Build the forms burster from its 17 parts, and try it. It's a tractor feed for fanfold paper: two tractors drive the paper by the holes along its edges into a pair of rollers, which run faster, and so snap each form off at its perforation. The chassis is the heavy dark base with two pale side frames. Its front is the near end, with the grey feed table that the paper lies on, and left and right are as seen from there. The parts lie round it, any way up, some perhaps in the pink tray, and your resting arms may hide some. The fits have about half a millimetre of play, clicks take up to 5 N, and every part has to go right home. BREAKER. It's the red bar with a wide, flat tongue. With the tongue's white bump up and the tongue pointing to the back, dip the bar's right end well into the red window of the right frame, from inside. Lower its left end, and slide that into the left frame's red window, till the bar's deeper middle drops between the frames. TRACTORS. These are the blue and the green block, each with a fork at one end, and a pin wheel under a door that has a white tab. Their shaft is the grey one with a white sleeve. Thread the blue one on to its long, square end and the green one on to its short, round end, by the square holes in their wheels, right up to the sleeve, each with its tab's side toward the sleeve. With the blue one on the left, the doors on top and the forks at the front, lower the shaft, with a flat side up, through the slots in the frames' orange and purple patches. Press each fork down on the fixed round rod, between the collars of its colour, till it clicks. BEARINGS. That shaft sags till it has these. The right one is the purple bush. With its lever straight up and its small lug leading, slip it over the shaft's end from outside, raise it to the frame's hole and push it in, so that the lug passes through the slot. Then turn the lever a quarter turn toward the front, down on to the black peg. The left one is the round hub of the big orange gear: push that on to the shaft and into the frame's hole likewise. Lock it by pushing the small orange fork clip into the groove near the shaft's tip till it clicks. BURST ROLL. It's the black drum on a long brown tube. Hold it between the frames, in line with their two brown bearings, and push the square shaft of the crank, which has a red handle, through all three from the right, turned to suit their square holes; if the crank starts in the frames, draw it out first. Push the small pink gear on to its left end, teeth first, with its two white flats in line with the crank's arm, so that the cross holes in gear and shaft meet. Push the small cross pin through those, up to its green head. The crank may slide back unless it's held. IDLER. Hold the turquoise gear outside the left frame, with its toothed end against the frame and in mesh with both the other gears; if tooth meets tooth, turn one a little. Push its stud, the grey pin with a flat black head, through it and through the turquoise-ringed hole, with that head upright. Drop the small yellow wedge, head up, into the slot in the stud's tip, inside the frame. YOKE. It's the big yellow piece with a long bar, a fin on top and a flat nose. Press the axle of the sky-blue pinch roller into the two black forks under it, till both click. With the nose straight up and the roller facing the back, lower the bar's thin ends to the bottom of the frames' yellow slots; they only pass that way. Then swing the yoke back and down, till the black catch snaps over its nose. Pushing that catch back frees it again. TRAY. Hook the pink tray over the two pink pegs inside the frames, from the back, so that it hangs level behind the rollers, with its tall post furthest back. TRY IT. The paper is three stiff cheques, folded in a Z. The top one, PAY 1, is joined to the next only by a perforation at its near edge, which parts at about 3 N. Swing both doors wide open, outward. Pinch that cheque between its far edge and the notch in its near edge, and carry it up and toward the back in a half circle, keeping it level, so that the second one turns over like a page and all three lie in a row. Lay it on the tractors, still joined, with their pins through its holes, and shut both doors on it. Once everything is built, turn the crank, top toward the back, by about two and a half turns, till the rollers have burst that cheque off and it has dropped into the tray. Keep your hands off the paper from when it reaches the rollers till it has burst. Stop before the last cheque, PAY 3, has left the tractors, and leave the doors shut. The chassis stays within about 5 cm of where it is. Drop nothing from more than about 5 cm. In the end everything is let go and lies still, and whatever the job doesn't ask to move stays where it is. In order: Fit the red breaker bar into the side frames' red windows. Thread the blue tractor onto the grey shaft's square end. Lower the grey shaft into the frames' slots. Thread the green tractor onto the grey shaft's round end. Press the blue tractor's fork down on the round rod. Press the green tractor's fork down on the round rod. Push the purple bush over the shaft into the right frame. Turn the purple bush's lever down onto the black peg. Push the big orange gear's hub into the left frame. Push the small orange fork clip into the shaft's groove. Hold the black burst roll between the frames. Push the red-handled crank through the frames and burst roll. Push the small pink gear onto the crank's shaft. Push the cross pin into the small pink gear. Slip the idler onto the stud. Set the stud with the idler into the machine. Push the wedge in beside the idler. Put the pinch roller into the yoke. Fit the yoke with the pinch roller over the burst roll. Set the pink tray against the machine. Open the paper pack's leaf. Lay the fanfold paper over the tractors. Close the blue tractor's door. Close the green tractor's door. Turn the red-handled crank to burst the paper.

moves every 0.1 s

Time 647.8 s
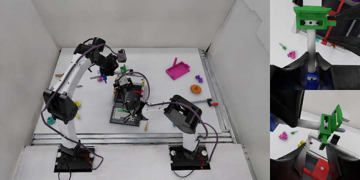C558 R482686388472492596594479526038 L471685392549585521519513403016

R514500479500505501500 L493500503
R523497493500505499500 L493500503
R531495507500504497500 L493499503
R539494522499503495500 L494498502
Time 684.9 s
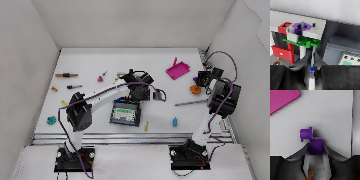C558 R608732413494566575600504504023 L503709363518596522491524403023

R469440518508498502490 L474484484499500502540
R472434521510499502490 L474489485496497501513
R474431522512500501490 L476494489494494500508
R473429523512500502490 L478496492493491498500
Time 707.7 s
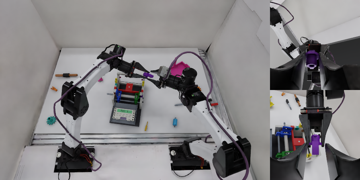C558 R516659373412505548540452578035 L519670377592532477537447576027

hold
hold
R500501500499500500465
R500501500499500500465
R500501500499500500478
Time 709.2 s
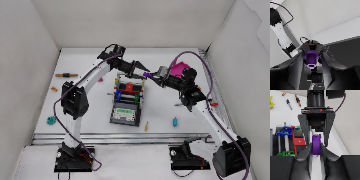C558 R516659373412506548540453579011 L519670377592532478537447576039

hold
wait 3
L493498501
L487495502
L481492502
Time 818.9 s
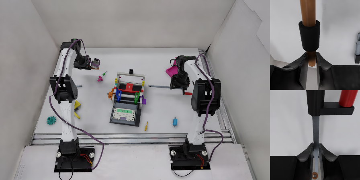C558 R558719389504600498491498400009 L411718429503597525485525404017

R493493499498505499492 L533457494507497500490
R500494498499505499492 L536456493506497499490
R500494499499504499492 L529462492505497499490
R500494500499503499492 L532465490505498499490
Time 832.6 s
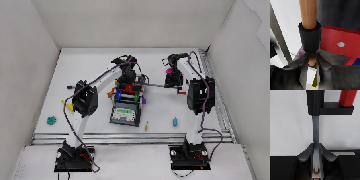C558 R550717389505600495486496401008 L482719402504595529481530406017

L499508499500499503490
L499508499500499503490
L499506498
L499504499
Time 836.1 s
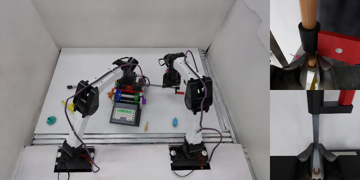C558 R547717390508600495486496401008 L482722401501596529481529406016

R491500502501499504493
R491500502501499504493
R491500502501499504493
R491498502501499504493 L501498499
R492497502501499504493 L501498498500501500490
R492496502502499504493 L502497498499502500490
R492495502502499504492 L502496497
R492494502502499505493 L502497497
R492493502502499505493 L502496497
R493492502502499505493 L501496498
R493490502502499505493 L501496498
R491491502499500506493 L501496498
R490491502495500506493 L501496498
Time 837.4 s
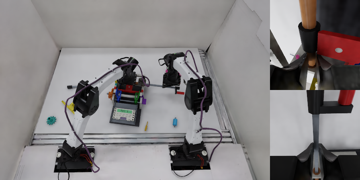C558 R547717390509599494486495401008 L482722401501596529481529406017

R489491503496500506493 L501497498
R487492502498500506493 L501497498
R486493502504500507493 L501497498
R484493502508500507493 L502497499
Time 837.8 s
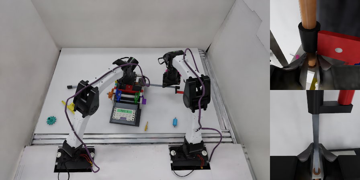C558 R547717390510599490486492401008 L482722401501596529481529406017

R483493502511500506493 L502497499
R482491503514500506493 L502497499
R481489504512499505492 L502497499
R480489505510498505492 L502497499
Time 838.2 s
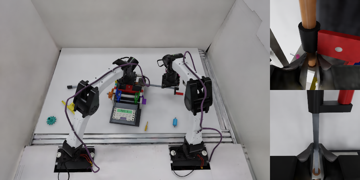C558 R544718390509600498486499401009 L482721401501596529480528406017

R482489505504498506492 L501498499
R492489501497500505492
R499489500496501505492
R500489499497501505492
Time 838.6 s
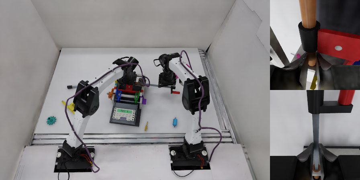C558 R540718391508600497487498401009 L482721401500596529480529406016

R501489499499501504492
R502489499500501504492
R502489499500501504492
R502489499500501504492
R500489499500500504492
R499489500500500504492
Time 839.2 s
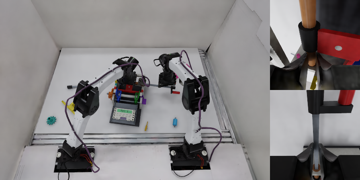C558 R540718391507600497487498401009 L482721401500596529480529406017

R499490500501500504492
R499491500
R500500500500500500493 L500500500
hold
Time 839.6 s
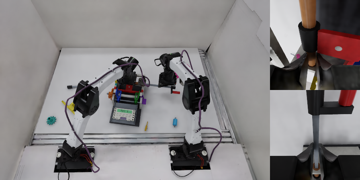C558 R540718391505600496487497401008 L482721401501596529480529406017

hold
hold
L500500500500500500514
L500500500500500500509
L500500500500500500507
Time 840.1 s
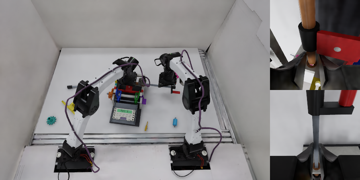C558 R540717391505600496487497401009 L482721400502596528479528406026

L498499501
L496499502
L496499502
L496499502
L496499502
L496499502
R498501500 L497499502
R495501500 L497500502
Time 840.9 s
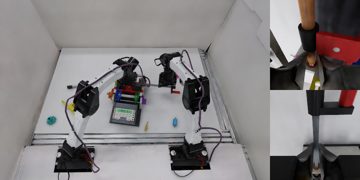C558 R540717391505600496487497401009 L483721400502596528479528406024

R493501501 L498500501
R490501502
R487501503
R485503503
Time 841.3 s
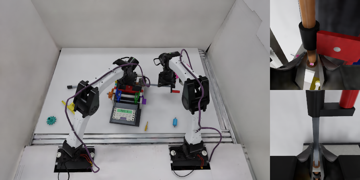C558 R539716391506600496486497401009 L482721401501596529479528406024

R484505503
R482506503
R479506504
R476506504
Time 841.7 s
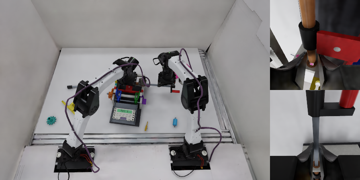C558 R539716391507600495486496401008 L482721401501596529479528406024

R473506505
R470506505502499503493
R467506506502499504493
R464506507502499505493
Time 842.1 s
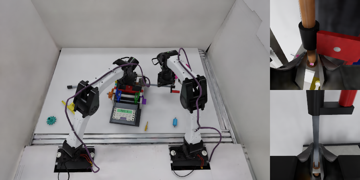C558 R539716390510599493485495401008 L482721401501596529479528406024

R464506507502498505493
R461506507503498506493
R458506508504498507493
R458506508504498507493
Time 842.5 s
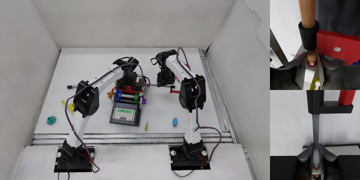C558 R539716390513599492484494401008 L482721401501596529479528406024

R458506509504498508493
R458506509504497509493
R458506509504497510493
R458506509504497510493
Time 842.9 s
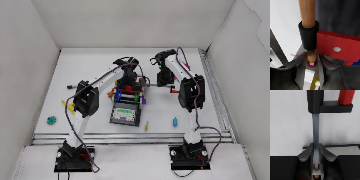C558 R539716390514599492484494402008 L482721401501596529479528406024

R458506509505497510493
R458506509505497510493
R458506509505497510493
R458506509505497510493
R466506508505497510493
R474506507505497510493
R481506506505497510493
R488507505505497510493
R496506504504497510493
R508504502503497506492
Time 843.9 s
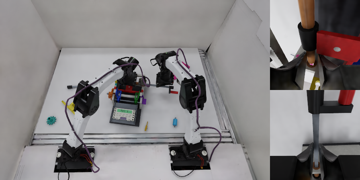C558 R537717391509599494485496401009 L482721401501596529479528406024

R508502500502497504522
R508501500502498502522
R508499499501499500520
R510505496499499497500
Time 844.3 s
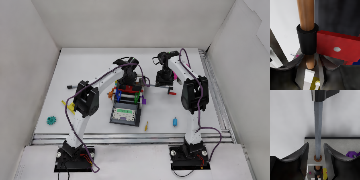C558 R535715392500600499487499401029 L482721401501596529479528406024

R513511494497499495500
R514512494497499494500
R514512494497500494500
R512509496498500495500
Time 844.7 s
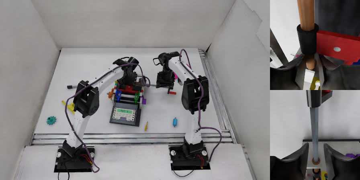C558 R537716391502600496487497401029 L482721401501596529479528406024

R508505499499500496500
R504496500
R502488500
R500482500
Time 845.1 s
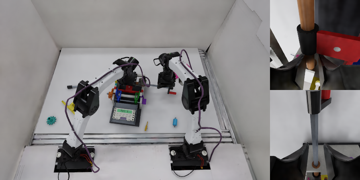C558 R539716391505600496487497401029 L482721401501596529479528406024

R499475500
R499473500
R500474497
R500482495
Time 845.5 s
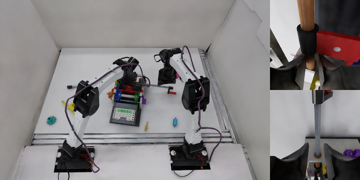C558 R538710392504600498487499401029 L482721401501596529479528406024

R500489495
R500495495
R499496497
R499496499
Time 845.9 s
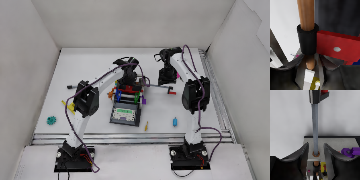C558 R539708391505600497487497401029 L482721401501596529479528406024

R498496500
R498496500
hold
R499502499
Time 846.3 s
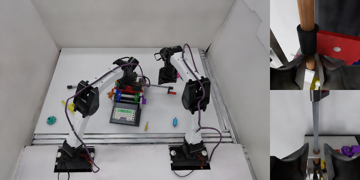C558 R539706391505600497487498401029 L482721401501596529479528406024

R499503499
R499503500
R499503500
R499503501
R499503501
R499502500
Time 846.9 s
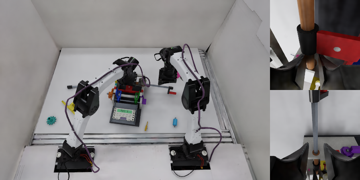C558 R539707391505600496487497401029 L482721401501596529479528406024

R498501500
R499500500
R499499500
R506495501
R513490501
R517488498500493503500
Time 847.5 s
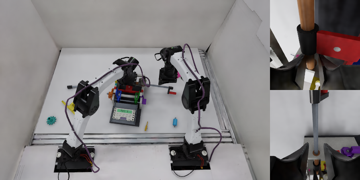C558 R540707391505600496487497401029 L482721401501596529479528406024

R518488493499486505500
R514491489498478507500
R508491485498474509500
R504491483499471510500
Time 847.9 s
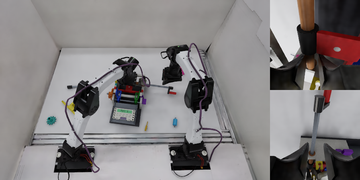C558 R545706390500600494504494400029 L482721401501596529479528406024

R503492481500470511500
R504493481500470511500
R504491483502470512500
R504490486504470512500
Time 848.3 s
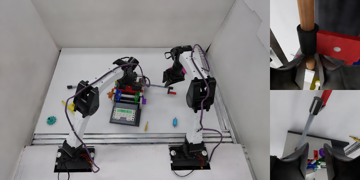C558 R547706387493599490530493405029 L482721401501596529479528406024

R504491485505470512500
R504491486507470512500
R504491488508470513500
R504490490510471513500
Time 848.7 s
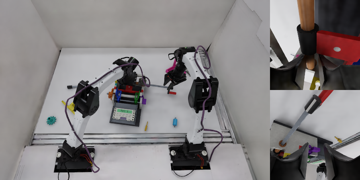C558 R549707383485598488554498416029 L482721401501596529479528406024

R504491491510471514500
R505492491511471514500
R505492492512471514500
R505492493513472514500
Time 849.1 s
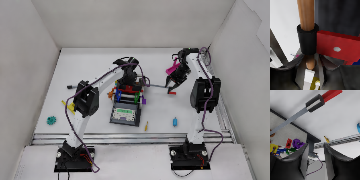C558 R551707380477596488573509433029 L482721401501596529479528406024

R504492493514472513500
R504492494515472514500
R504493495516472514500
R505493496517473514500
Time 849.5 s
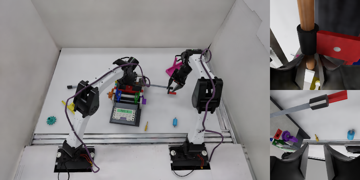C558 R553707379469594489585523454029 L482721401501596529479528406024

R505494496518473514500
R505493497519474514500
R505493498519474514500
R504494500520474514500
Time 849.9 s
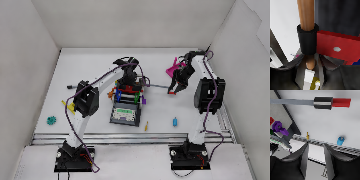C558 R556708378461592492590537477029 L482721401501596529479528406024

R504495500521474514500
R501494500517481511500
R499493500513488508500
R497491502510493506500
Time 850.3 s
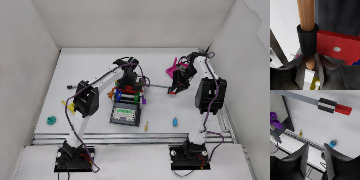C558 R557709378455589494589545497029 L482721401501596529479528406024

R497491501508496505500
R497491501507498504500
R497491501506499504500
R497492501505499503500
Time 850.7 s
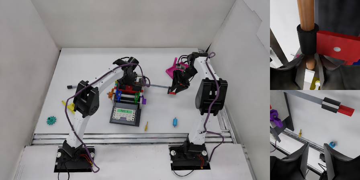C558 R556708378453588497588547501029 L482721401501596529479528406024

R498494501503500502500
hold
hold
R500502500
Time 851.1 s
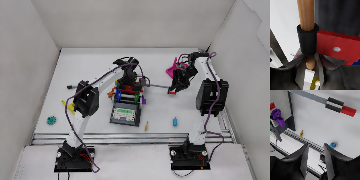C558 R556706378452588498587548502029 L482721401501596529479528406024

hold
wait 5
R503503500504494502500
R506504500508488505500
R508505500513482507500
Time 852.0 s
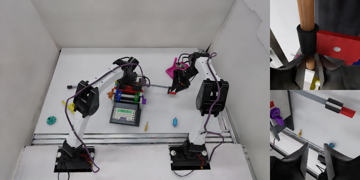C558 R557707378450587499586550508029 L482721401501596529479528406024

R508505501516479509500
R506505502518478509500
R504503503520477510500
R503503504522477509500
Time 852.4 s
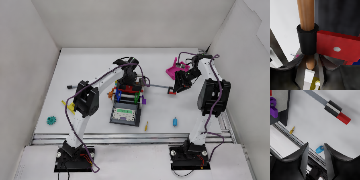C558 R560709378443582501579554530029 L482721401501596529479528406024

R503502505523477509500
R503501506524478509500
R503498507525479509500
R502497508526479509500
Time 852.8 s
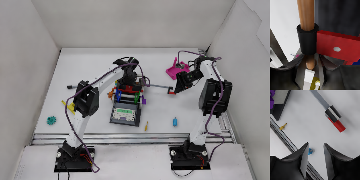C558 R561711379437577505567551554029 L482721401501596529479528406024

R502496508527480509500
R501495508528480508500
R501495509528481508500
R500494510528481508500
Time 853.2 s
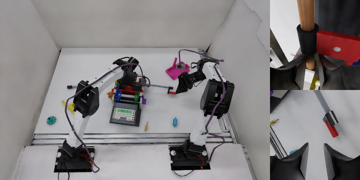C558 R563711381430571510553541574029 L482721401501596529479528406024

R500494511529482508500
R500494510529482507500
R500494509529483507500
R500492511530484506500
